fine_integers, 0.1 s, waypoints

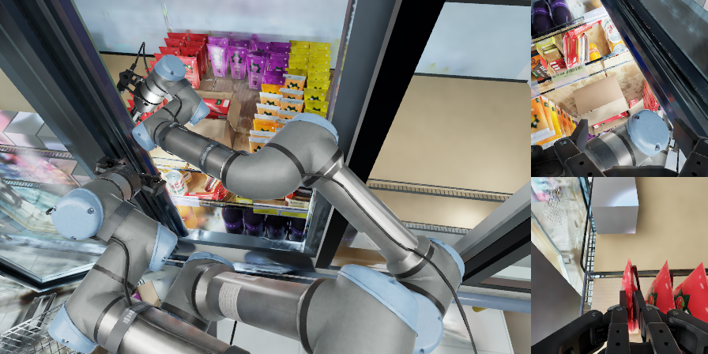R 715 443 135, 15 66 -74, 97 -23 0, 11. L 394 320 275, 76 -1 -65, 31 88 35, 87. Camera -102 40 928, 56 -3 -83, -8 -100 -2
71476,44279,13452,-20154,-15995,-7809,1091,39421,31968,27529,5650,22162,2453,8737

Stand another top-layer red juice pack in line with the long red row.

71486,44288,13189,-20145,-15861,-7958,3,39423,31977,27495,5655,22114,2375,8760
